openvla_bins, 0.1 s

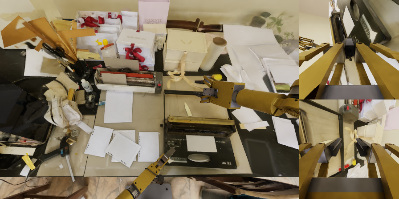R 224 -55 604, -19 -20 96, 6 -98 -19, 43. L 96 236 576, 66 -29 70, -30 74 60, 0. Camera 703, 4 -48 -88

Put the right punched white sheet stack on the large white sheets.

128 128 128 128 128 128 125 109 129 138 128 119 124 0
